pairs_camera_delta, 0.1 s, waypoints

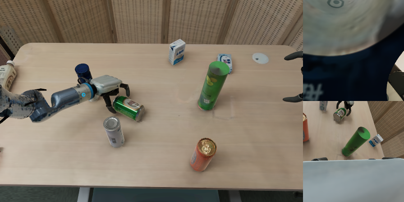R 372 -59 574, -71 2 70, 12 -98 15, 104, tips -23 66 135, -33 160 136, -38 86 86, -49 82 73, -63 83 57. L -121 8 809, 48 70 52, 49 -71 51, 81, tips -1 76 135, 9 150 142, 18 81 83, 34 79 73, 50 85 61. Camera 704, 0 -58 -81

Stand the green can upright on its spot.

L: position x=+0 y=+2 z=+2 rotation rx=-0.4 ry=+1.2 rz=+0.3 grip=+7 thumb thumb_x=+0 thumb_y=+1 thumb_z=-1 index index_x=+0 index_y=-1 index_z=+0
